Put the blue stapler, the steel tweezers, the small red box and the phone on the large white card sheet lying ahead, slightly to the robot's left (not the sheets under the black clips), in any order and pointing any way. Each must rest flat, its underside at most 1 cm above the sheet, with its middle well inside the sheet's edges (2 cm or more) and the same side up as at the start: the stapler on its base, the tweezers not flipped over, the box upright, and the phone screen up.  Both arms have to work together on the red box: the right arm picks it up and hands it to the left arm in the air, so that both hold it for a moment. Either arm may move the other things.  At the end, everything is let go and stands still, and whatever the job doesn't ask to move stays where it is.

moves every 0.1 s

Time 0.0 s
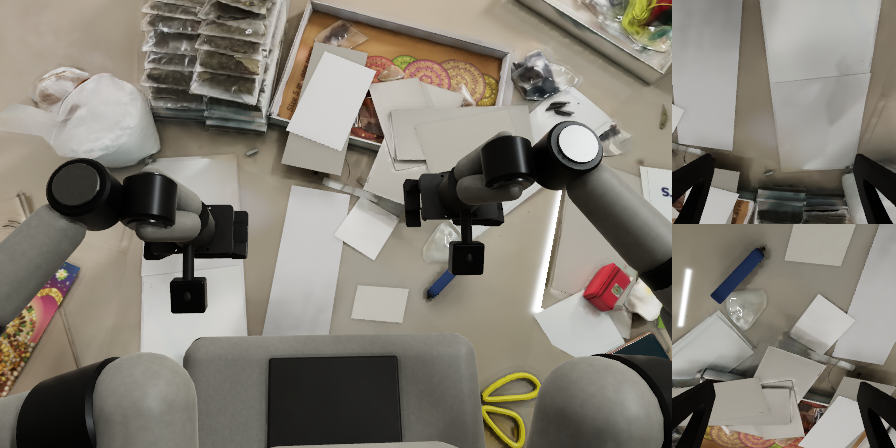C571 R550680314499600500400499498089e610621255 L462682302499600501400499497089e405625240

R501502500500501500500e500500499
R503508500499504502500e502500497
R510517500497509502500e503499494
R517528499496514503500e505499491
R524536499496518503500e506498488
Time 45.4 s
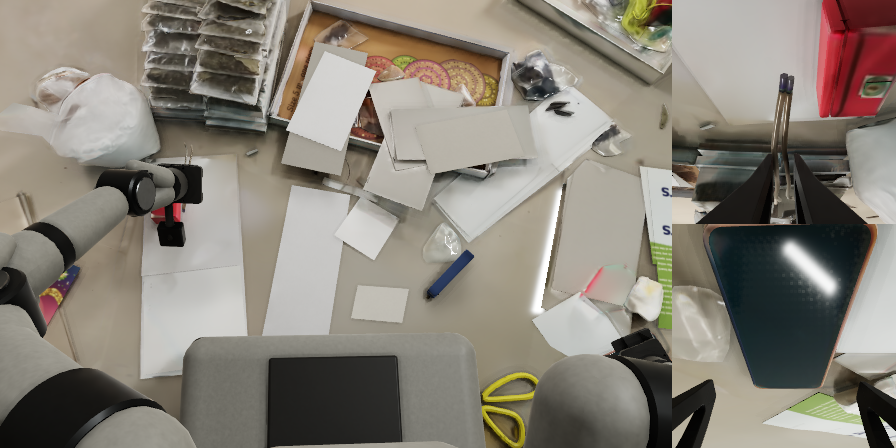C571 R658736262540590517461500592088e614611239 L443725348504589545400501506013e425619268

L521500494497514501490e506498506
L510500497498506500490e503499503
L505500500
L504501500
L504501499
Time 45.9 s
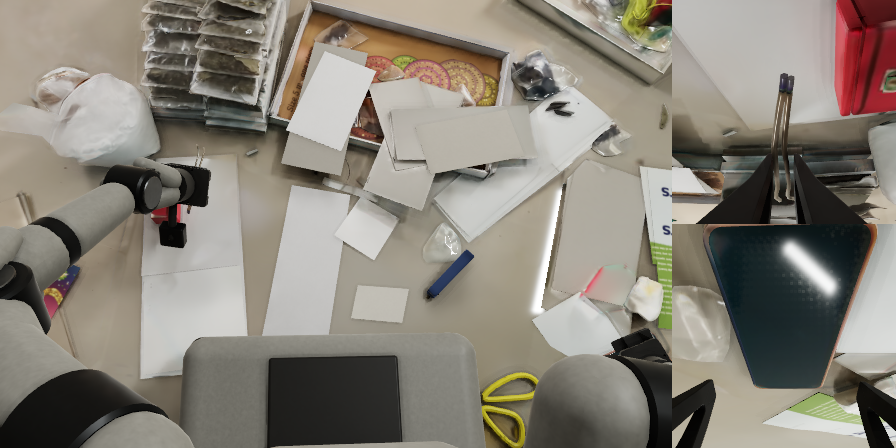C571 R658736262540590517461500592088e614611239 L446725347507590544401501514013e426619269

L504501499
L504501499
L504501500
L502500500
hold
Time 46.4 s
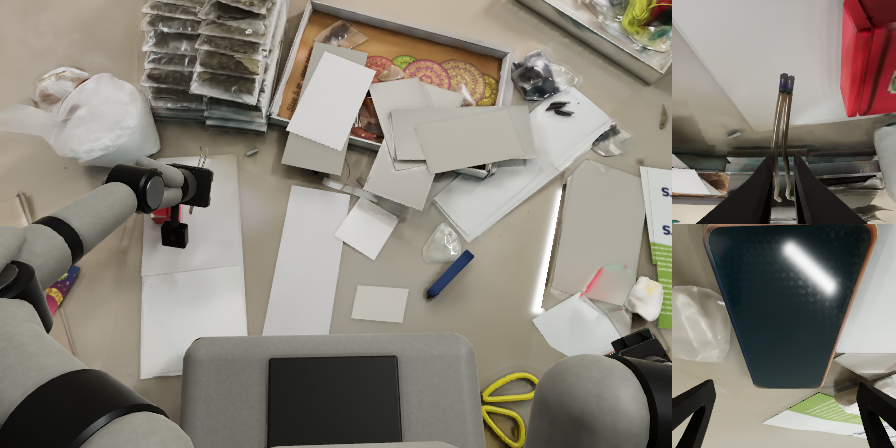C571 R658736262540590517461500592088e614611239 L447725347508590543401501515013e427619269

hold
L500506500
L500511500
L501513500
L504515499501500500490
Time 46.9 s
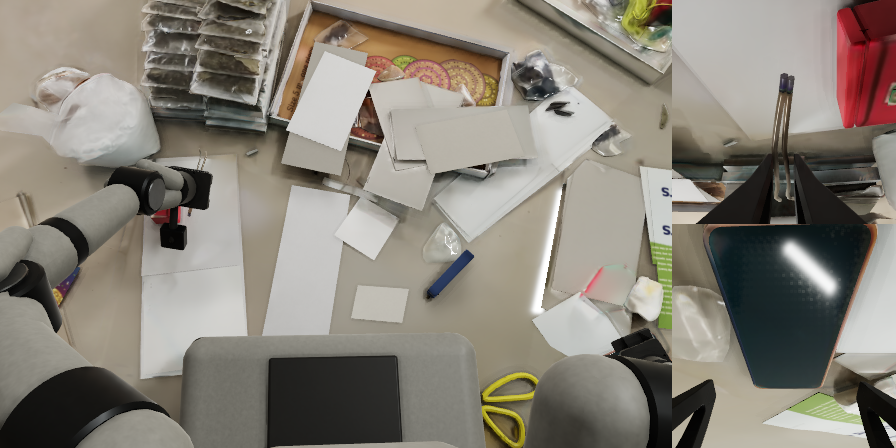C571 R658736262540590517461500592088e614611239 L446729347507590542401500516013e428621270

L503514501
L503513503
L502513503
L503513502
L503514501
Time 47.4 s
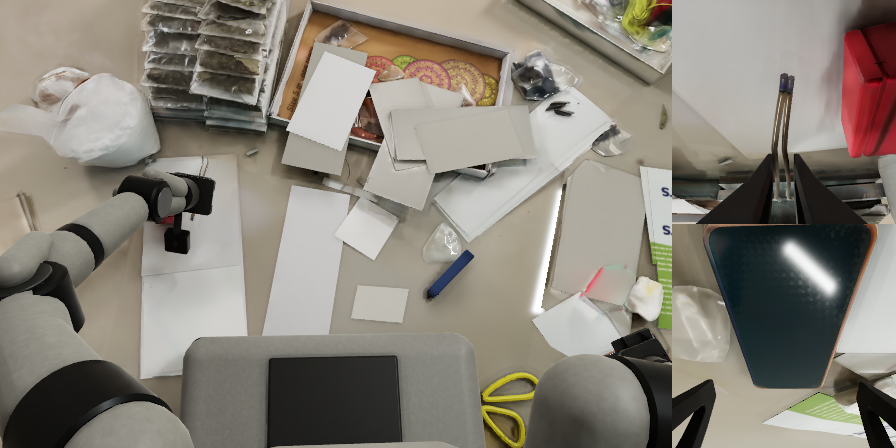C571 R658736262540590517461500592088e614611239 L446736347506590543401499516013e431626271

L503514501
L503514501
L504514501
L504514501
L504513502
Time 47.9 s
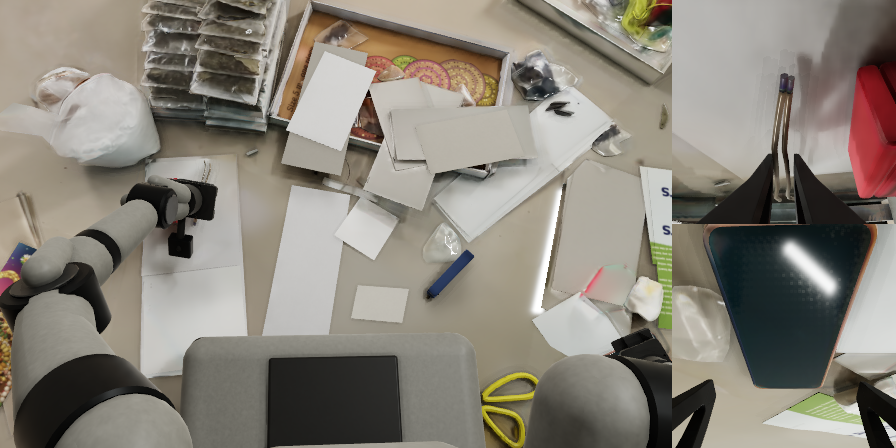C571 R658736262540590517461500592088e614611239 L446743347506590543401499516013e436632272

L504509502
L504506501
L504502502501500499519
L503502501501500499519
L503501501501500499516
